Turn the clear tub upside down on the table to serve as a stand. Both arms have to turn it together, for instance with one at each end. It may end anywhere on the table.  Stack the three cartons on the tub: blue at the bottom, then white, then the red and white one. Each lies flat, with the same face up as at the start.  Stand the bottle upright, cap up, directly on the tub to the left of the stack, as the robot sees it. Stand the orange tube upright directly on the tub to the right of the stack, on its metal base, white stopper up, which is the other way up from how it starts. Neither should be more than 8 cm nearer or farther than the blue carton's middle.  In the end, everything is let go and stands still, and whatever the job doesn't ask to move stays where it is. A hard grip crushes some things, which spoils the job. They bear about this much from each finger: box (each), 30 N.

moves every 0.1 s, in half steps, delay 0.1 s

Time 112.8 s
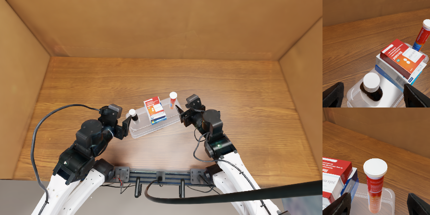C565 R517661325450529582584494553057 L458653308537546581592495460059

hold
hold
hold
hold
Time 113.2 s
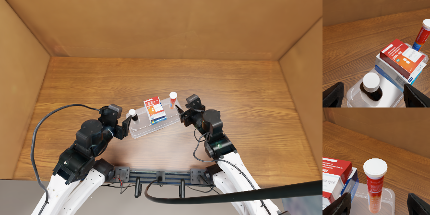C565 R517661325450529582584494553057 L458653308538546581592495460059

hold
hold
hold
hold
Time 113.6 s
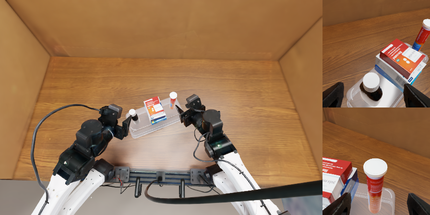C565 R517661325450529582584494553057 L458653308538546581592495460059

hold
hold
hold
hold
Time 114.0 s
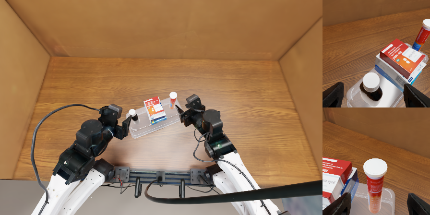C565 R517661325450529582584494553057 L458653308538546581592495460059

done
